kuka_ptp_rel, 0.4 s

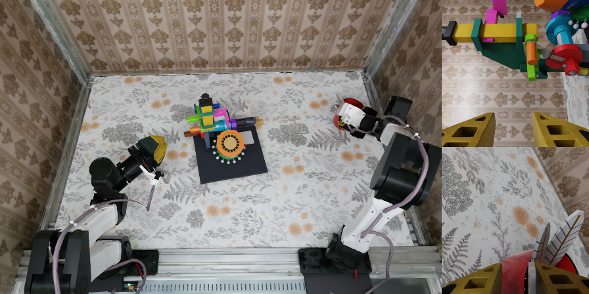R joints -28 107 64 -8 -45 -84, 444 -392 104, 71 43 -56, 71 -42 56, 22. L joints -4 64 11 55 44 89, 291 184 207, 71 -71 2, 2 -2 -100, 26. Camera -161 0 965, 50 2 -87, 0 -100 -2

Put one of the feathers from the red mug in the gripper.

R: PTP_REL {A1 -0.06, A2 -0.17, A3 -0.24, A4 0.27, A5 0.03, A6 0.47}
R: GRIP(23.3)
L: GRIP(26.1)
